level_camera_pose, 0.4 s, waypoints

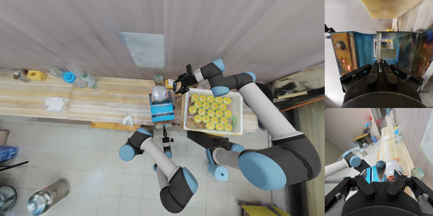R 83 677 245, -78 59 -21, -1 33 94, 85. L 11 1114 -49, -13 0 99, 0 100 0, 6. Camera 1280, -1 99 15, 100 1 0
R521669311422559479499533594085 L503779238487500599500600500006

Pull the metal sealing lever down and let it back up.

R520670311422559478499534594085 L502779247487500599500600500003
